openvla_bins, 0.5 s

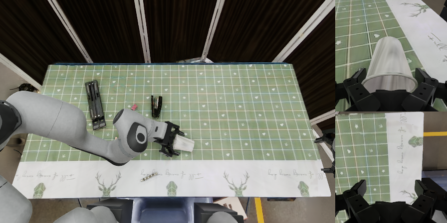R 514 147 602, 0 36 93, -5 93 -36, 85. L 59 153 842, 74 42 52, -26 90 -35, 84. Camera 860, 0 -37 -93

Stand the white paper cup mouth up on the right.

128 128 128 128 128 128 255 128 128 128 129 127 127 209
